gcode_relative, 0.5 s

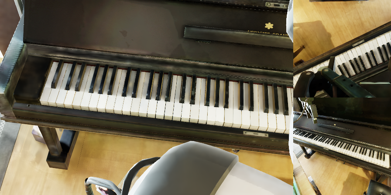R 358 0 353, -5 4 -100, 2 100 4, 87. Camera -176 60 949, 46 29 -84, 54 -84 1

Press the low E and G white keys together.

G91 G1 X-3.2 Y37.0 Z-21.5 A-0.1 B-0.4 C2.4 S36.6
